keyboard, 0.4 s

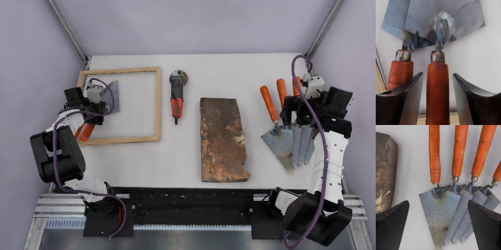R 356 752 443, -14 62 77, 98 1 17, 88. L -430 910 522, -3 80 59, 98 15 -15, 46. Camera 964, -3 88 47, 100 3 0

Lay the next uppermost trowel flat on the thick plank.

R> x1 L> x46
